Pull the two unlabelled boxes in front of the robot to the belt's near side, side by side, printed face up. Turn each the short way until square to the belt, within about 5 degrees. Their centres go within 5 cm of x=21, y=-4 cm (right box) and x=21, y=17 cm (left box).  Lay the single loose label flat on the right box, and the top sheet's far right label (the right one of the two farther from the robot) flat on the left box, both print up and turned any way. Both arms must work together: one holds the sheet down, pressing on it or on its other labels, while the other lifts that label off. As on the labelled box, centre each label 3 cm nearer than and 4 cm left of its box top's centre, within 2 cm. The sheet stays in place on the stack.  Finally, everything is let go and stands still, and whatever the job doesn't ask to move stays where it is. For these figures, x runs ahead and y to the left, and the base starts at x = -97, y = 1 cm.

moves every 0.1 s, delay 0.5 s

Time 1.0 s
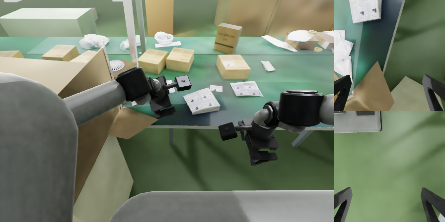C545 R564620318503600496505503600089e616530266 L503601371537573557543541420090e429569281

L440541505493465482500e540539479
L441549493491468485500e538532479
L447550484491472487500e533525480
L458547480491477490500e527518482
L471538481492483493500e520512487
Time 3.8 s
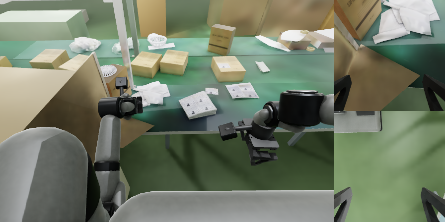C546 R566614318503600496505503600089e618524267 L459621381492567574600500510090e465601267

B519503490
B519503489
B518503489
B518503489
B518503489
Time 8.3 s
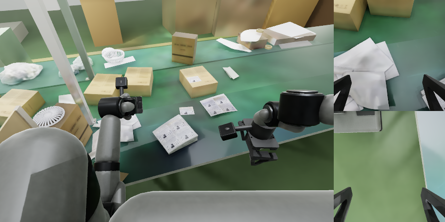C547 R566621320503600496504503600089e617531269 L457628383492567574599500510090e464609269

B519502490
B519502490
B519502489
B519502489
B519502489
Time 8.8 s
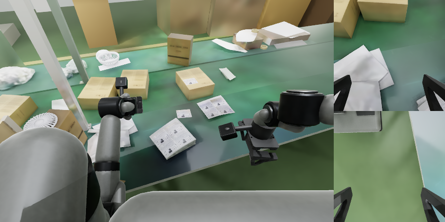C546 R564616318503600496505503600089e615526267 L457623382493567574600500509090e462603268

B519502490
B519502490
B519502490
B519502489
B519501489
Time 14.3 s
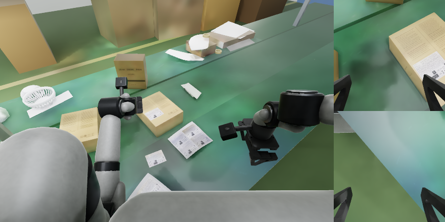C545 R562617321503600496505503600089e613527270 L455624385493567574600500510090e460604270

B520502489
B515502493
B510501496
hold
hold
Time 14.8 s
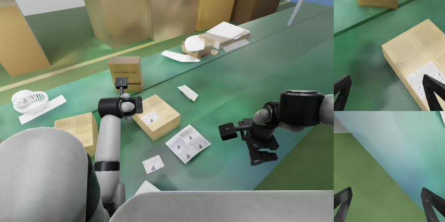C545 R566619318503600496505503600089e617529266 L459626381493567574600500509090e464607267

hold
hold
B505503499
B508506499
B511509500
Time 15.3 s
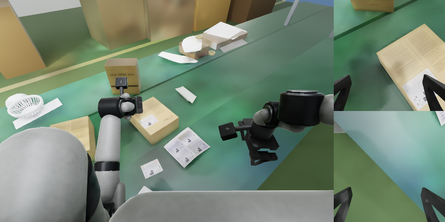C546 R563620319503600496504503600089e614530268 L455627382492567574600500510090e461607268

B513511500
B514512500
B514512500
B514512500
B513512500
B513512499
B513512499
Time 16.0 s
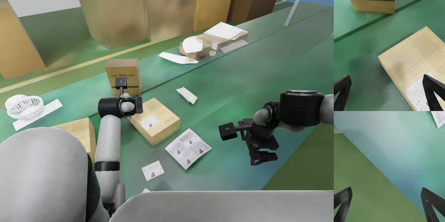C545 R563616319503600496506503600089e614526267 L456623383493567574600500509090e461604269

B513512500
B513512500
B510509500
B506506500
hold
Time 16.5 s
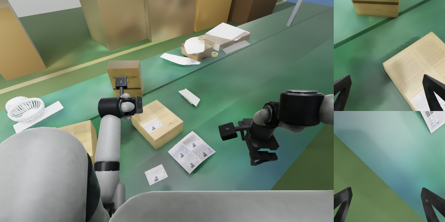C546 R563617317503600496505503600089e614527266 L455624381493567574600500509090e460605267

hold
hold
hold
L489501490500497500500
L477501480500494500500
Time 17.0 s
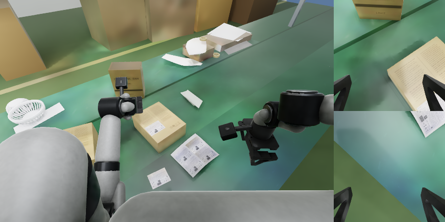C545 R565616320503600496504503600089e616526269 L457623383492567574599500510090e463604268

L471503474499493499500
L483505482498496499500e511506488
L483503483499496500500e512506489
L480501479500495499500
L472502474499494499500
L483505482499496500500
L485503484500497500500
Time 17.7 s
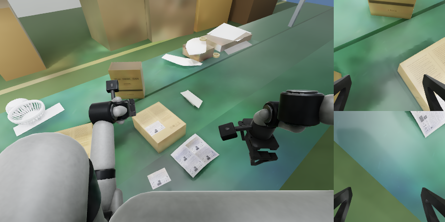C545 R565616320503600496504503600089e616526269 L447623375486567573598501518090e464606263

L479501479500496499500
L471501474499494500500e505503486
L485502483499496500500e506502492
L485502484499496499500
L478501479500495499500
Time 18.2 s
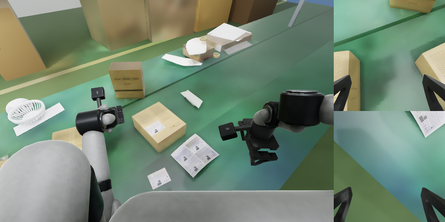C545 R565616320503600496504503600089e616526269 L438624367481567572597500525090e466608258

L471501474500494500500
L486504484499497499500
L485502484499496499500
L480500480500495499500
L472500475500494500500
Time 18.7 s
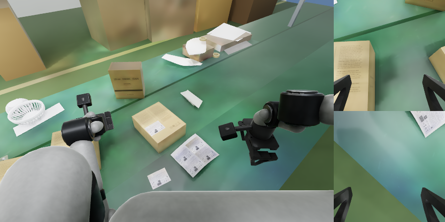C545 R565616320503600496504503600089e616526269 L425623356474567569594501535090e467609253

L486504484499497499500
L485502484500497499500
L480500480500496499500e494499489
L472501474499494500500e493499487
L483502484499496501500
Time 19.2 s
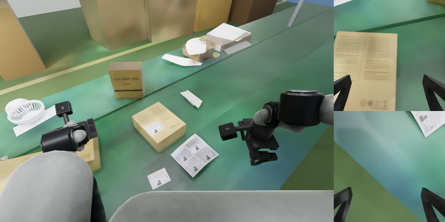C545 R565616320503600496504503600089e616526269 L412624345467568565590501544090e466609247

L482502484499496500500
L478502480500495499500
L471503474499493499500
L485505484499496498500
L484504486499495498500
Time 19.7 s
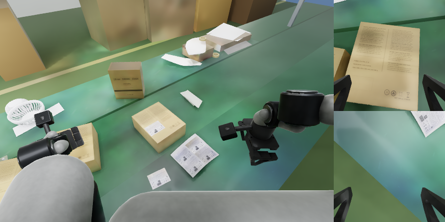C545 R565616320503600496504503600089e616526269 L403624336463569563586500550090e465609244

L478505482499493496500e491497498
L471505476499491496500e489497498
L480502485499495499500
L481502487499493497500
L475505485499490494500
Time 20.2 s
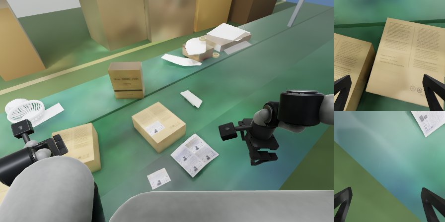C545 R565616320503600496504503600089e616526269 L393625328459570559582500557090e464609242

L472504482499489494500
L475506487498489492500
L473507488498487489500
L473506491498485489500
L476505494498486489500
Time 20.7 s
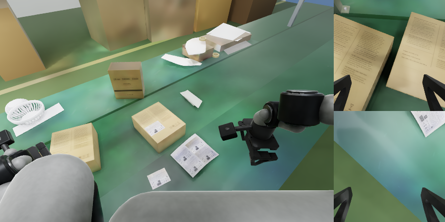C545 R565616320503600496504503600089e616526269 L379628317456574550571495570090e460607246

L487503499499492493500
L487501498499492495500
L486504495498491493500
L487505496498491492500
L491500499499495497500
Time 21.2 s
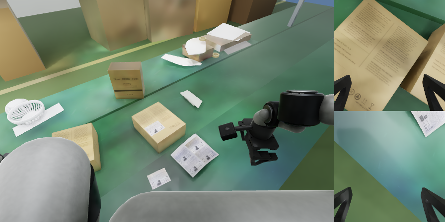C545 R565616320503600496504503600089e616526269 L369633312462584539553485584090e455603258

L493500498499496498500
L492503496498495496500
L492503495498495496500
L493499498499496498500
L493500497499496498500
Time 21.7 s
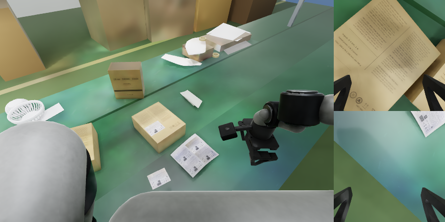C545 R565616320503600496504503600089e616526269 L363634312466588534540481589090e450598268

L494502496499496497500
L493501497499496497500
L494500497499497498500
L496499497
L497499497e501497505
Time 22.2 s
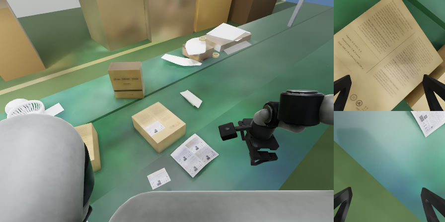C545 R565616320503600496504503600089e616526269 L361636311470590531533480592090e447594272

L498500497e502498505
L501499502
L503501502
hold
hold
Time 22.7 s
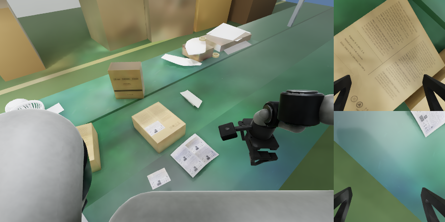C545 R565616320503600496504503600089e616526269 L358636309470591528529481594090e445592275

hold
hold
hold
hold
hold
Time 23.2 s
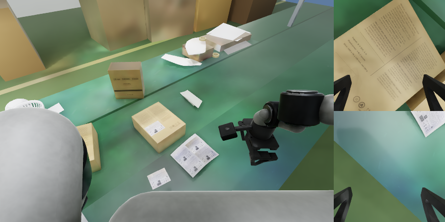C545 R565616320503600496504503600089e616526269 L359636309471591529529480593090e446591276

hold
L485503498501502500500
L471506496503504500500
L464504493503504501500
L463503492503504501500
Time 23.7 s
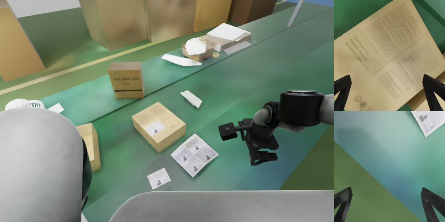C545 R565616320503600496504503600089e616526269 L358637309472592529530480593090e442590274

L464505495504504501500
L466504493503504501500
L479500495
L488505498
L493512501502501501500
L498513501
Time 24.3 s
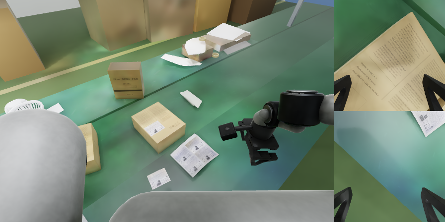C545 R565616320503600496504503600089e616526269 L343641308475590537536473589090e432584270

L499510499
L498508500
L499508501
L501506501
L500503503
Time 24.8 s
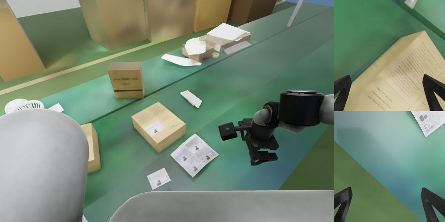C545 R565616320503600496504503600089e616526269 L339646307476589539538471588090e425578269

L499504503
L500505502
L500505501
L499504502
L500504502
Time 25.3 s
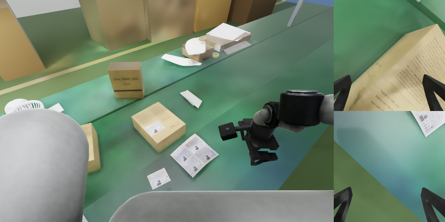C545 R565616320503600496504503600089e616526269 L339650306476589539538472588090e425578269

L499501502
hold
hold
hold
L503501502
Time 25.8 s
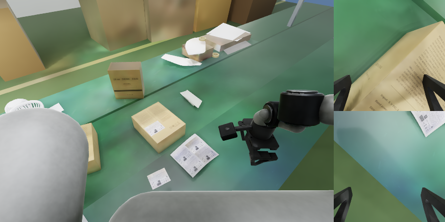C545 R565616320503600496504503600089e616526269 L339652306476589539538472588090e425578269

L506500503
L508500502
L509503499
L512504499
L514504499
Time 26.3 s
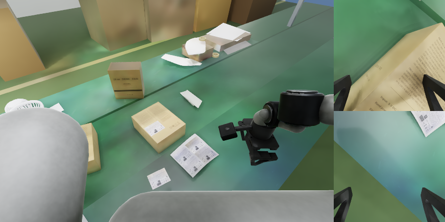C545 R565616320503600496504503600089e616526269 L339651307475588540538471588090e426579269

L516505499
L518506498
L519507498
L520509498
L520508499
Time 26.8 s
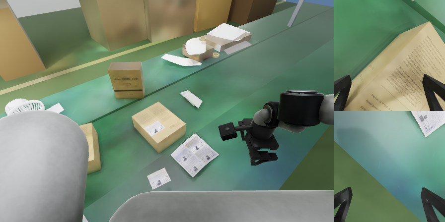C545 R564616320503600496504503600089e616526269 L342650308474588541539471588090e429583268

L522508499499500497500
L523509500499500497500
L523509500499500497500
L523509501499500497500
L523508501499500496500
